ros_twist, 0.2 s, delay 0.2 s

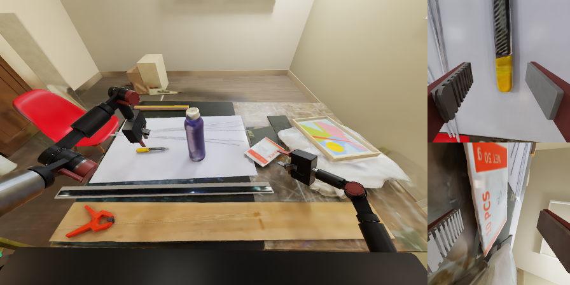R 565 -336 66, 77 51 -40, 33 23 92, 69. L 651 383 89, 10 0 -100, -99 -5 -10, 49. Base. Head 0 47. Camera 109 0 659, 68 1 -73, 1 -100 0

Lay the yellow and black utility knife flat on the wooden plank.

right_twist: {linear: {x: -0.001, y: -0.001, z: -0.010}, angular: {x: -0.01, y: 0.02, z: -0.01}}
right_gripper: {position: 0.070}
left_twist: {linear: {x: 0.000, y: 0.000, z: 0.000}, angular: {x: 0.00, y: 0.00, z: 0.00}}
left_gripper: {position: 0.050}
cmd_vel: {linear: {x: 0.000, y: 0.000}, angular: {z: 0.00}}
head: {pan: 0.00, tilt: 0.00}
